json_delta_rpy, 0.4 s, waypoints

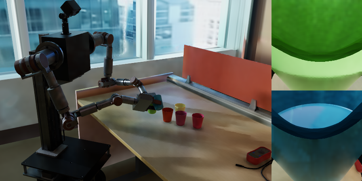R 582 29 146, 81 52 -27, 51 -40 76, 66. L 519 118 82, 57 -77 -27, -80 -60 0, 66. Camera 1032 -1614 868, -32 88 -34, 94 34 0

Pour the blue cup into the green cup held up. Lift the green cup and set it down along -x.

{"right": {"position": {"x": -0.9, "y": -5.9, "z": -15.4}, "rotation": {"roll": 12.6, "pitch": 9.0, "yaw": -3.3}, "grip": 0.88}, "left": {"position": {"x": 0.1, "y": 0.2, "z": -0.1}, "rotation": {"roll": 0.1, "pitch": 0.0, "yaw": 0.2}, "grip": 0.88}}
